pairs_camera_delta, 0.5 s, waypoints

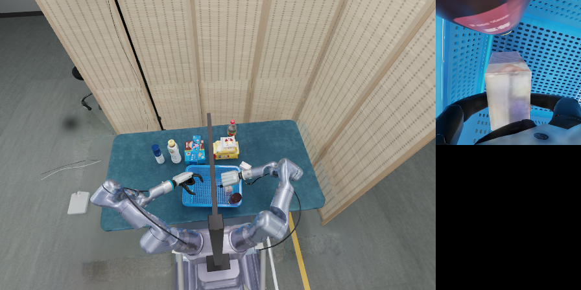R 59 241 1324, -8 49 87, -98 14 -17, 37, tips 8 93 119, -2 125 141, -14 79 95, -27 82 77, -43 81 68. L -111 235 1206, 81 58 12, 48 -76 45, 73, tips 8 81 132, 23 141 144, 25 77 89, 38 78 75, 54 78 64. Camera 1331, -1 -56 -83

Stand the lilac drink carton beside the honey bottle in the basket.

R: position x=+3 y=+13 z=+12 rotation rx=-0.2 ry=-0.8 rz=-0.5 grip=-19 thumb thumb_x=+0 thumb_y=+0 thumb_z=+0 index index_x=+0 index_y=+1 index_z=+0 | L: position x=+0 y=+0 z=+0 grip=+6 thumb thumb_x=+0 thumb_y=+0 thumb_z=+0 index index_x=+0 index_y=+0 index_z=+0
